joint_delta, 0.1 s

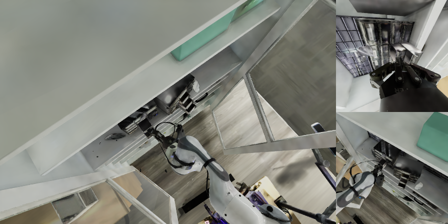R joints 11 23 4 -96 142 167 129, 787 197 91, 86 38 -33, -35 -3 -94, 8. Camera 608 194 1124, 21 -13 -97, -54 -84 0

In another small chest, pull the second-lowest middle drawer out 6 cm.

R500500500500500500500495
